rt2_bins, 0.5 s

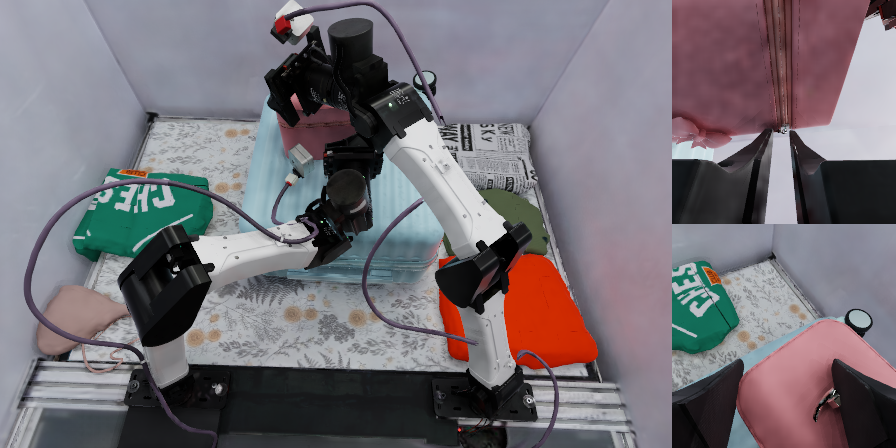R 448 100 394, 57 78 -24, 82 -55 16, 74. L 409 -57 343, 99 5 13, -13 0 99, 16. Camera -97 -3 847, 51 0 -86, 3 -100 1

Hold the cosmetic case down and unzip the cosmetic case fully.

0 127 129 129 128 128 128 161 126 158 127 129 133 114 255
